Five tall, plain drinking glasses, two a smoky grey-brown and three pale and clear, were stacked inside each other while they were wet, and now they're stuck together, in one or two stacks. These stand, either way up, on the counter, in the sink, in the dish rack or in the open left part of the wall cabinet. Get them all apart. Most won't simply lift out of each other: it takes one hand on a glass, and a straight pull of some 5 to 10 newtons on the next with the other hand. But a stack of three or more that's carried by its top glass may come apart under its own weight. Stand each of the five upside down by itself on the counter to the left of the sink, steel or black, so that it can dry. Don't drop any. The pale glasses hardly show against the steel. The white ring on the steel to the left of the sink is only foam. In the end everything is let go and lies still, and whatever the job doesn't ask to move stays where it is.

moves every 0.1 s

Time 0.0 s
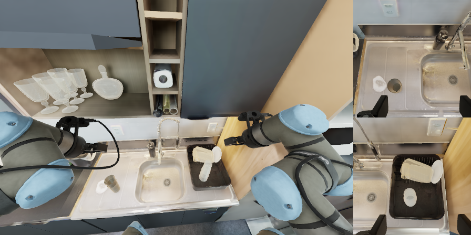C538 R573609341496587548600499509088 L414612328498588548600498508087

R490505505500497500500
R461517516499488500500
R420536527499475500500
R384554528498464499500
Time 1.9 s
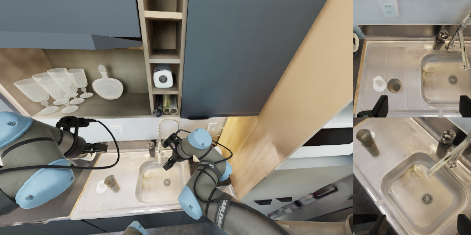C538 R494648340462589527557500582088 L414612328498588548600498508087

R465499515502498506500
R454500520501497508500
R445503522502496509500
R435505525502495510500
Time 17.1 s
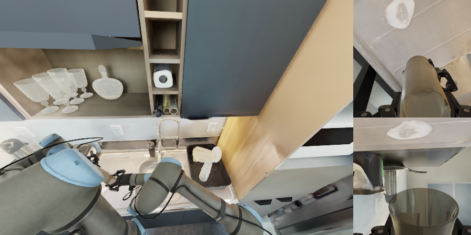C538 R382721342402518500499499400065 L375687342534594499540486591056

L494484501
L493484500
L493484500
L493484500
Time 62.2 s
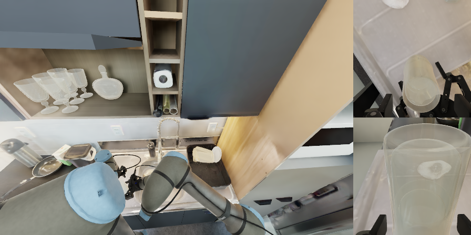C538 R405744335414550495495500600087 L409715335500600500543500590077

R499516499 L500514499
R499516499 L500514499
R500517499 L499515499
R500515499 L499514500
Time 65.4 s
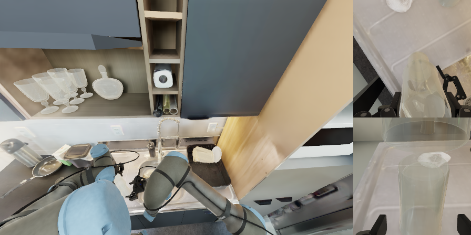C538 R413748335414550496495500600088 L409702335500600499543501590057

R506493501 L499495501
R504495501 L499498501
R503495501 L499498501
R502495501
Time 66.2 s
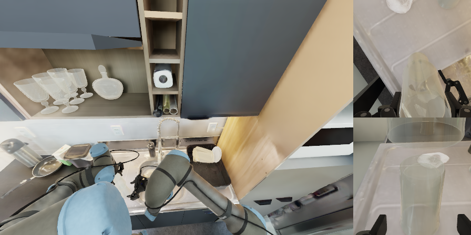C538 R415746335414550496495500600088 L408701335500600499543500590057

R502496500
R502496501
R502496501
R502496501
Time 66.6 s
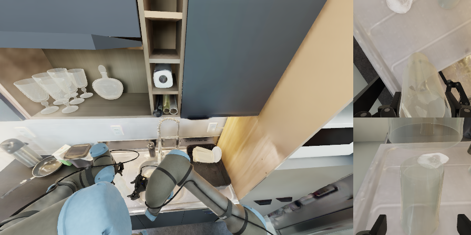C538 R416745335414550496495500600088 L408701335500600499543500590057

R502497500
R502496501
R502496501
R501496501
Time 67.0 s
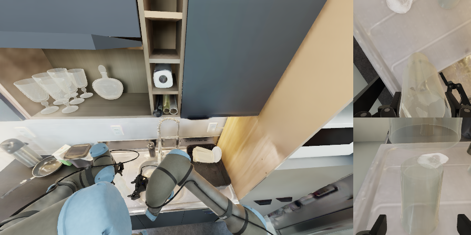C538 R417745335414550496495500600088 L408701335500600499543500590057

R501498500
R500498500
hold
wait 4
L499502506
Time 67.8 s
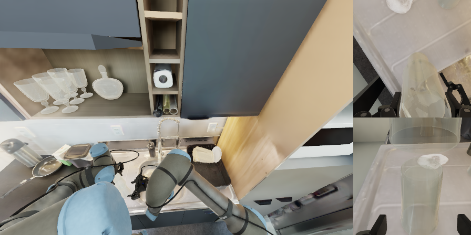C538 R417744335413550496495500600088 L408701335500600499543500590057

L494507523
L490517546
L487529567
L489543579
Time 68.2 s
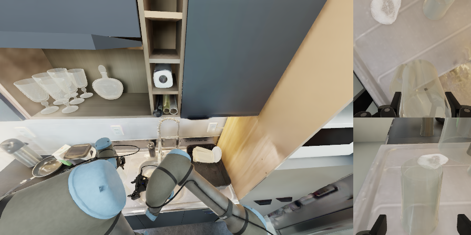C538 R417744335413550496495500600088 L405707352500600500543500590057

L493555584
L499563581
L504565571
L507558555
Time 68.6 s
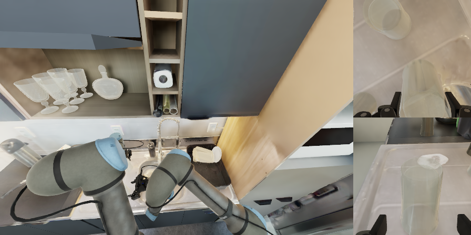C538 R417744335413550496495500600088 L404729380500600500543500590057

L507541534
L505519515
L502505503
hold
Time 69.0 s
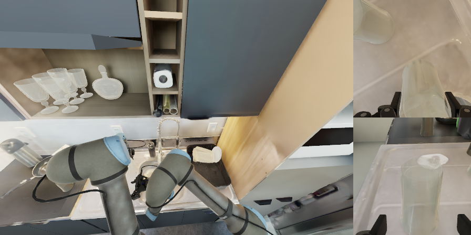C538 R417744335413550496495500600088 L405736386500600499543501590057

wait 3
L501503500
L501506500
L501508500
L501508499
L501506499
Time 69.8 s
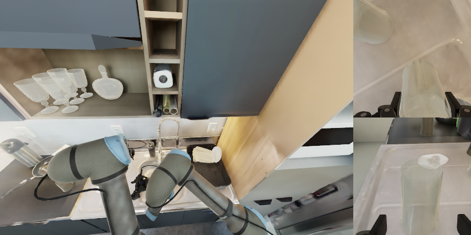C538 R417744335413550496495500600088 L405738386500600500543500590057

L501505499
L500503500500500500521
L500502500500500500521
L500501500500500500521
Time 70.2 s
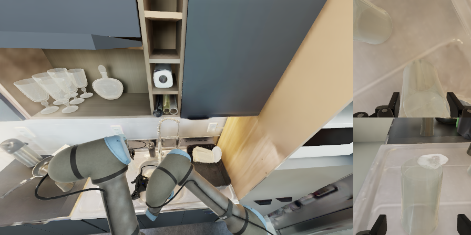C538 R417744335413550496495500600088 L405738386500600500543500590061

L501500499500500500517
L501496499
L501491499
L500486500
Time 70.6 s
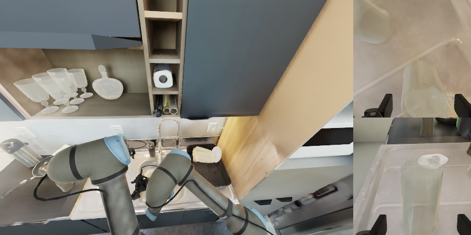C538 R417744335413550496495500600088 L405737386500600500543500590078

L500484500
L500484500
L500483501
L500483501
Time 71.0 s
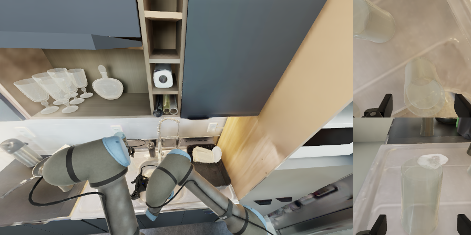C538 R417744335413550496495500600088 L405731386500600500543500590078

L500483501
L500483501
L500483501
L500484501
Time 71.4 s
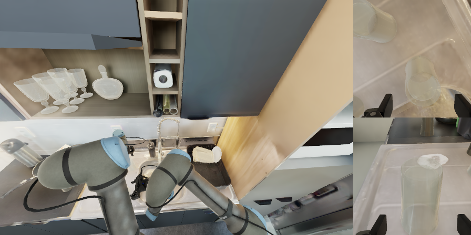C538 R417744335413550496495500600088 L405726386500600500543500590078

L500486501
L500491501
L500495501
hold
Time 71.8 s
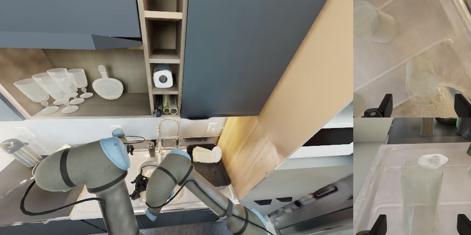C538 R417744335413550496495500600088 L405723386500600500543500590078

hold
hold
hold
hold
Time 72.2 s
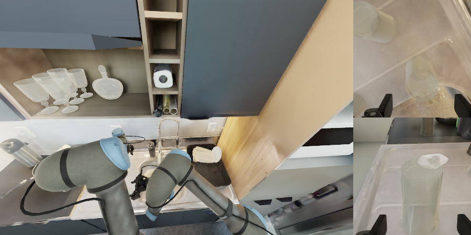C538 R417744335413550496495500600088 L405723386500600500543500590078

hold
hold
hold
hold
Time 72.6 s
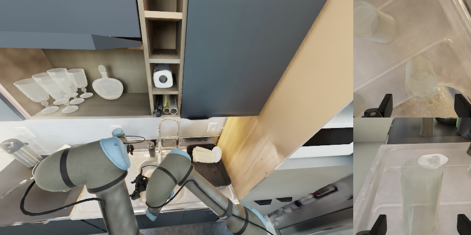C538 R417744335413550496495500600088 L405723386500600500543500590078

hold
hold
hold
hold
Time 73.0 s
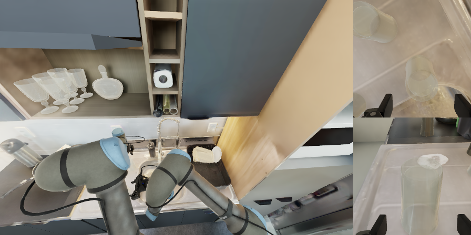C538 R417744335413550496495500600088 L405723386500600500543500590078

done
